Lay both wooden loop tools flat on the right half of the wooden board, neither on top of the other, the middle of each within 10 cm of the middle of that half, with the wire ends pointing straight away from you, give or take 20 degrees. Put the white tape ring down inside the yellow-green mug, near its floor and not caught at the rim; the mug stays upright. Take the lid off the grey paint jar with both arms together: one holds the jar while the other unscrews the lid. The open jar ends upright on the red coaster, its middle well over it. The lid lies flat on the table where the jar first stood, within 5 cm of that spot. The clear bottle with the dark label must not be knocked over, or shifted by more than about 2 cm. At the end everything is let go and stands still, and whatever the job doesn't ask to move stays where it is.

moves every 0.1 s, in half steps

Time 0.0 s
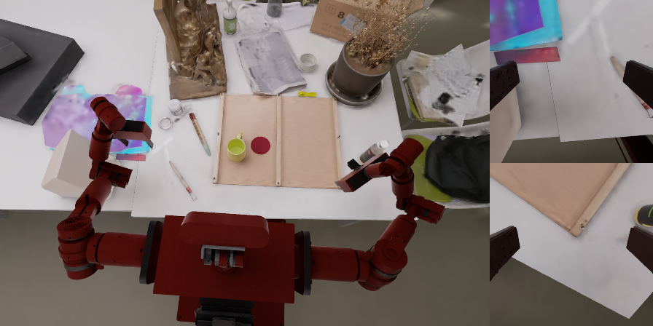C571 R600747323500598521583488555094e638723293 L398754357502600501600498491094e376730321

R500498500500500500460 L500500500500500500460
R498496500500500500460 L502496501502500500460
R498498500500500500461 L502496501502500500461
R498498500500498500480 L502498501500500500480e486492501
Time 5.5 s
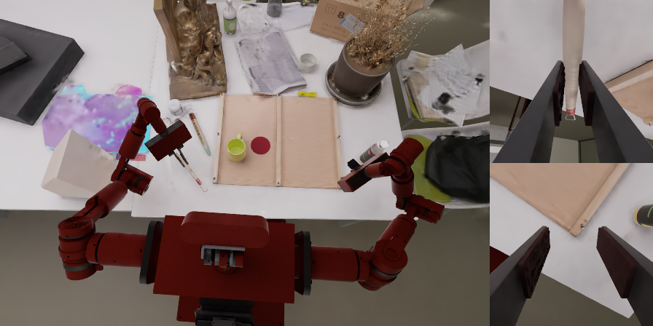C571 R600746323500598521583488555040e638723293 L443773344530587461576503566011e394734320

L620452535504480507490e552442547
L627446533504478509490e556430546
L628444529505474513490e560420545
L627444523507472513490e563416538
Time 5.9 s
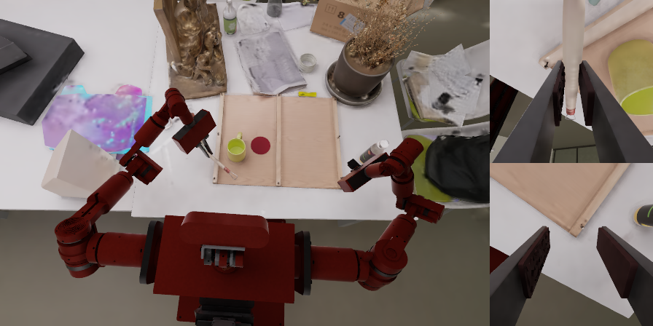C571 R600746323500598521583488555040e638723293 L470762351529591470561507579011e406720329

L618446519511472512490e561414531
L607450517511470512490e559414523
L594456516511470512490e555418515
L577462514513474509490e547426509
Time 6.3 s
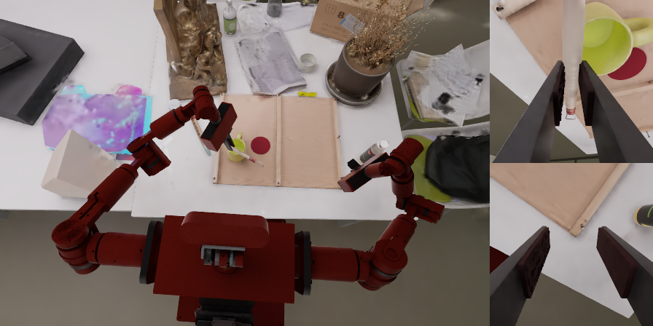C571 R600746323500598521583488555040e638723293 L492752354527595483541504591011e418704334

L561470512512478505490e536440504
L544478510509482504490e527456500
L524486507505490503490e518474500
L509496502e506490501
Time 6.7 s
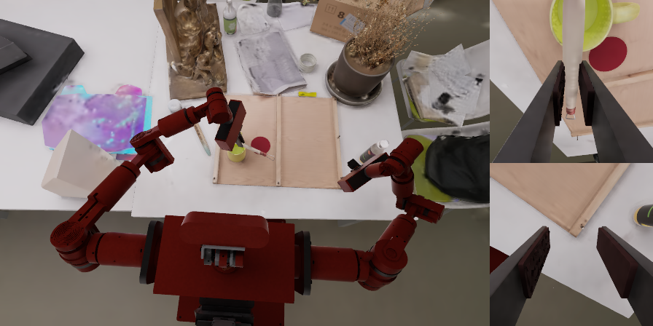C571 R600746323500598521583488555040e638723293 L500748356525596491532500595011e423695334

hold
hold
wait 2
R488498511503508505500e495502503
R459492543507526519500e476506518
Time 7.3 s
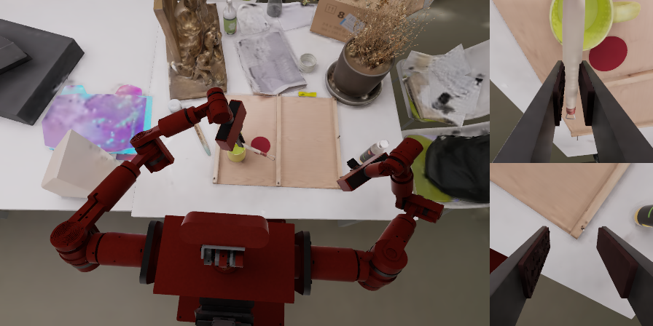C571 R598746325498597523586490550040e636724294 L500748356525596491532500595011e424695334

R424484576510546533500e453510536
R404476595509558539500e437512546
R401474594508558541500e433510545
R416476578505550536500e441508535
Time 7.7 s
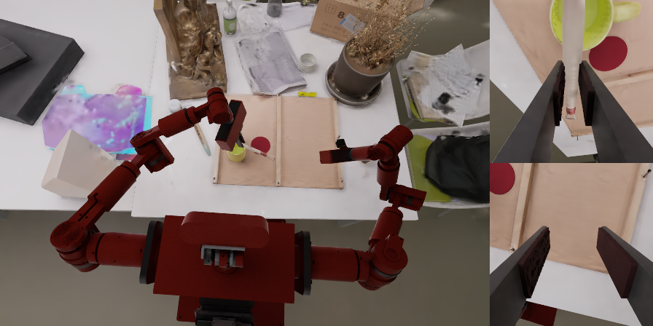C571 R580741343483593533598514511040e625726302 L500748356525596491532500595011e424695334

R446484550502532524500e460504522
R478494520500510510500e483502508
R495498503
hold
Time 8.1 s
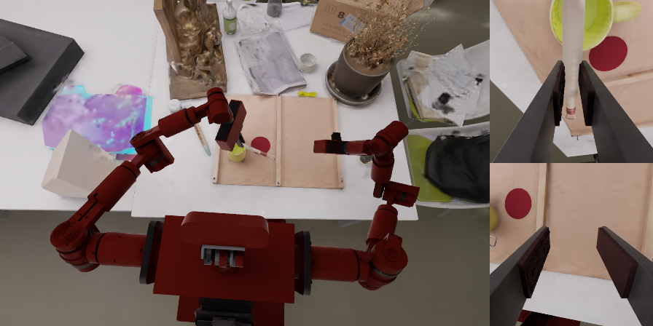C571 R575740348479591535598522503040e621726304 L500748356525596491532500595011e424695334

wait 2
R499500502500502500500e497500503
R493500506499508502500e491500504
R486500512496516507500e483500508
R479500515492524510500e472502513
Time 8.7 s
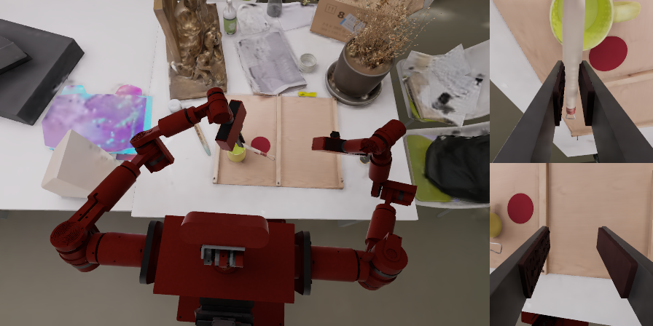C571 R573740349478591535596526493040e618727305 L500748356525596491532500595011e424695334

R471500517491530513500e465502517
R466500521487534515500e457502517
R460502522486540518500e451504518
R454504521484544518500e445502517
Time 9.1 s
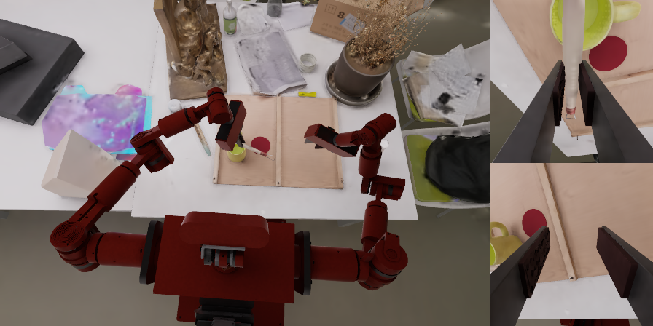C571 R565740354477592533587535464040e609727309 L500748356525596491532500595011e424695334

R451506518481548517500e439502519
R447506517479552517500e432500518
R442508514477552516500e430498515
R438510509475552514500e429496513
